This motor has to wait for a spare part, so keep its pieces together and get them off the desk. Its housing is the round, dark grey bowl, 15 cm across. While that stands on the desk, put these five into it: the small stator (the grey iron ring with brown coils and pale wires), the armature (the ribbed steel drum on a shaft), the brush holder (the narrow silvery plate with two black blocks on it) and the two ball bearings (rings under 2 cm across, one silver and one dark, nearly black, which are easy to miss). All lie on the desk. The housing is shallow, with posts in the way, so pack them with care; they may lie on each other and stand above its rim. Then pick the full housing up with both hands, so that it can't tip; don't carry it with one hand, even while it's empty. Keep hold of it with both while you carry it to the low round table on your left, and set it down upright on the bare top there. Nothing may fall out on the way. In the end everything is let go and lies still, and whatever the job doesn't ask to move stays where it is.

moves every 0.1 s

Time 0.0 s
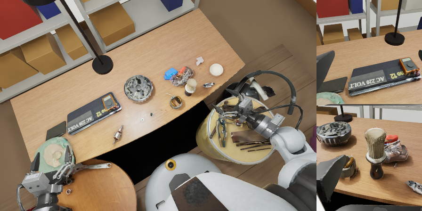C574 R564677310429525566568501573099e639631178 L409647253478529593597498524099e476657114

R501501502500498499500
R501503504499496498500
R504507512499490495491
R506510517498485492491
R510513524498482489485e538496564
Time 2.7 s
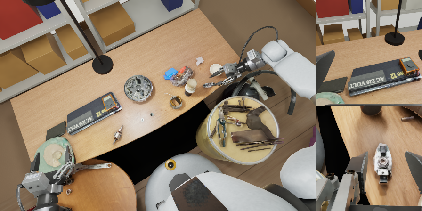C574 R568710341428568485480500598047e646628272 L409647253478529593597498524099e476657114

R498520498
R499522496
R500520498
R500517500e496503504
R500510500500501500460e499498504
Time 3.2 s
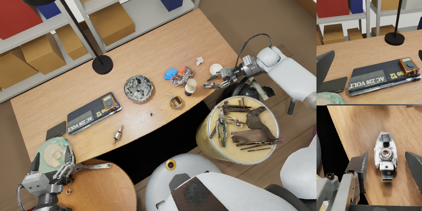C574 R568719341428568486482500598041e644631272 L409647253478529593597498524099e476657114

R501505499500500500460
R501501499500500500465
R500501499499500499472
R500501499499500499472
R500501499500500500472
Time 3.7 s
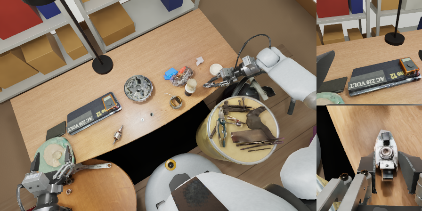C574 R568719341428568487482500598029e644631272 L409647253478529593597498524099e476657114

hold
hold
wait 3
R500494499
R500486500
R496468508
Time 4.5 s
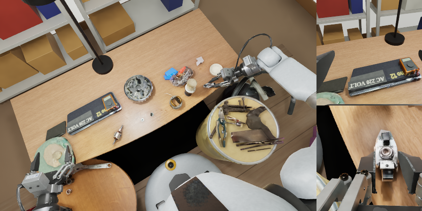C574 R568717340428568486482502598029e645629272 L409647253478529593597498524099e476657114

R492455515
R487447519
R485445519
R471450517
R459456516
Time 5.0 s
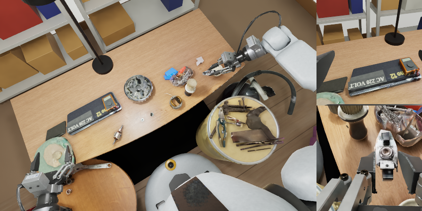C574 R560694348428569487483502599029e645623276 L409647253478529593597498524099e476657114

R444472509e483507518
R436484505e477513520
R433495498
R432497496
R434499492500501501490
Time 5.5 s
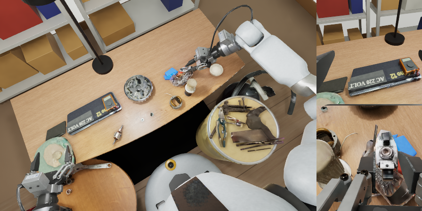C574 R529690349428568487484501599029e634631284 L409647253478529593597498524099e476657114

R434499489500503501490
R436502483501504501490
R436503479501505501490
R438504476500506501490
R437505474500506501490
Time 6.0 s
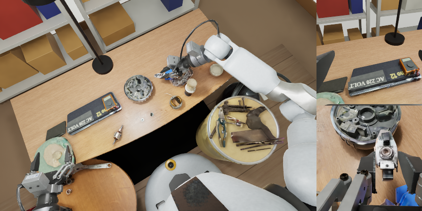C574 R497693341427569496495501600029e621643286 L409647253478529593597498524099e476657114

R439505474500505501490
R439505474500505501490
R449503480501505501490
R456501482500504501490
R473500490
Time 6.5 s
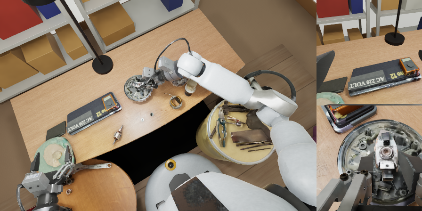C574 R472696330427568502504501600029e607652285 L409647253478529593597498524099e476657114

R484500493e493497506
R494499500e498499502
R497498500
R498498502
R499498502
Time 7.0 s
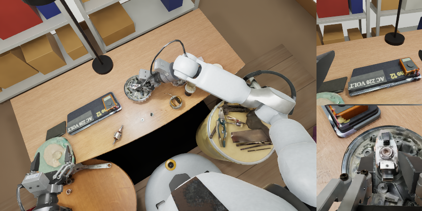C574 R470696329427569502504501600029e605651287 L409647253478529593597498524099e476657114

R500498502
R499497501
R499497501
R499498501
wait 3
R499505501
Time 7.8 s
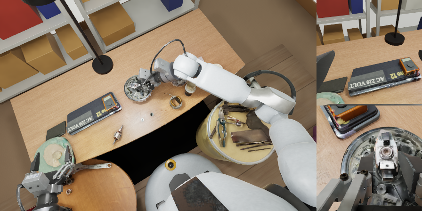C574 R469696329427568502504501600029e605651287 L409647253478529593597498524099e476657114

R498510501500499500490
R498515500
R499517500
R500516499e502496503
R500516499e503495504
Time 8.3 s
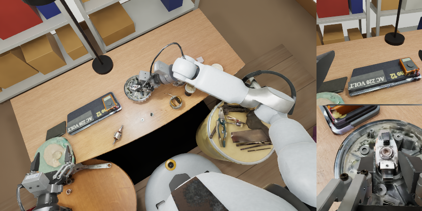C574 R469702330427568502503501600029e604651287 L409647253478529593597498524099e476657114

R501510500
R501506500
R500502500500500500514
R500502499500500500507
R500502499500500500506e503494504
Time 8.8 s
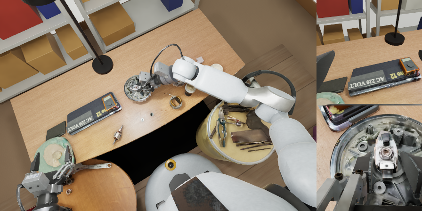C574 R469704330427568502503501600036e605650288 L409647253478529593597498524099e476657114

R500502499e503494505
hold
hold
hold
hold
hold
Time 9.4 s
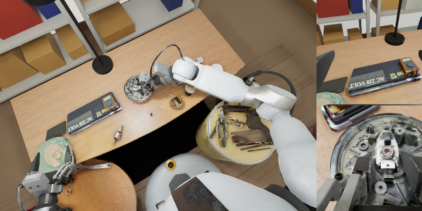C574 R469704330427568502503501600036e605649289 L409647253478529593597498524099e476657114

R500492500
R500484500
R500475495500502499500
R501471490499505498500
R501479483497514494500e513432544
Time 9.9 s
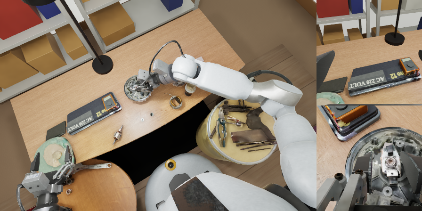C574 R468695328428569505511504599036e607643293 L409647253478529593597498524099e476657114

R506494480496521487500
R511505469493525483500e480431543
R516508466492529480500e470460529
R517508464492531479500e460485518
R515507459491531480500e450498512
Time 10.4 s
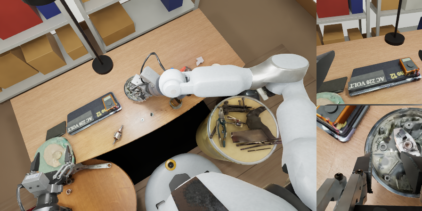C574 R470695319449583522550508586036e598624307 L409647253478529593597498524099e476657114

R513507458491531480500e442502509
R511508460491530481500e438501506
R508512459493523485500e447502502
R505516465496515491500
R507526466498508495500
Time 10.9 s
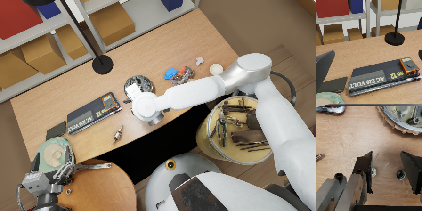C574 R474701301480595526582501558036e576626308 L409647253478529593597498524099e476657114

R506533463e488507496
R506528472e492497501
R504518483
R501507494
R500503496e499497501
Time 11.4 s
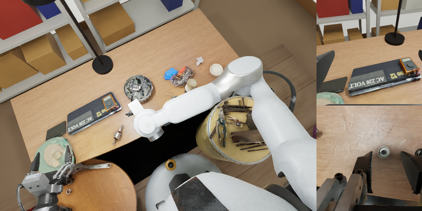C574 R476710291482595526582500557036e572628307 L409647253478529593597498524099e476657114

hold
hold
hold
hold
R500506499
R500512500
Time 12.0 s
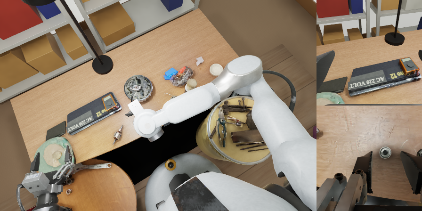C574 R476712291482595525582500557036e571627308 L409647253478529593597498524099e476657114

R501519501
R501522501e496496501
R501519500e495493503
R502514502
R501508502500500500465
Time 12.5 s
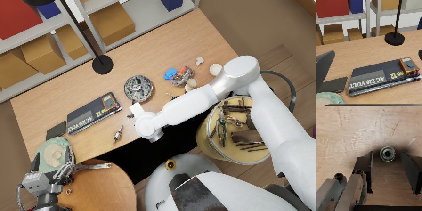C574 R476720291482595525582501557030e570627308 L409647253478529593597498524099e476657114

R501504501500500500465
R500501501500500500476e498493503
R501501501500500500484e498493503
R501501501501500500484
R501501501500500500484
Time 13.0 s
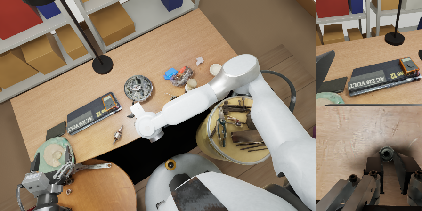C574 R476720291481595525582501557017e569626308 L409647253478529593597498524099e476657114

hold
hold
R501494501
R501487501
R499473510
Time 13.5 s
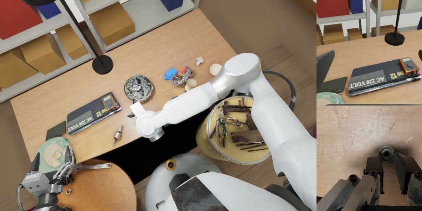C574 R477718291482595524582500557017e570623309 L409647253478529593597498524099e476657114

R496463518
R495456529e506467512
R495454532e507463512
R495461543
R495471548
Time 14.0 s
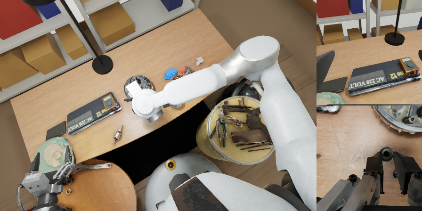C574 R476699306482595524581501558017e574611313 L409647253478529593597498524099e476657114

R496483554
R495491556
R497497557
R497498559
R497498553
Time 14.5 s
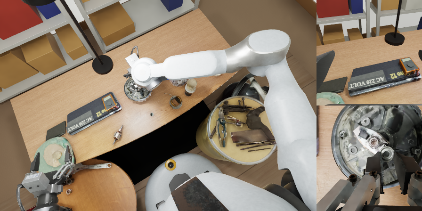C574 R474697332482595524581501558017e576606315 L409647253478529593597498524099e476657114

R498498547
R497498531e493487502
R498497520e493485502
R498497509
R499499503
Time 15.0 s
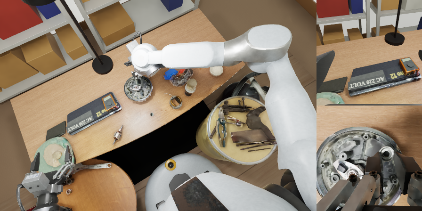C574 R474697344482595525582501557017e575602315 L409647253478529593597498524099e476657114

R498499499
R498498499
R498498499
R498498499
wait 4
R498507499
R496514499
R497520500
